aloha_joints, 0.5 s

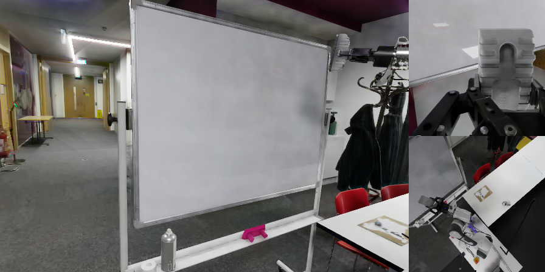R joints 30 -60 -27 -125 34 155 -52, 412 -84 871, 87 47 11, -48 88 4, 56. Camera -144 843 659, 86 -49 -15, -49 -87 4
[0.527, -1.049, -0.473, -2.184, 0.599, 2.708, -0.908, 0.63]

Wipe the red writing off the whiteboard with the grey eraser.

[0.393, -0.853, -0.500, -2.204, 0.508, 2.678, -0.860, 0.18]
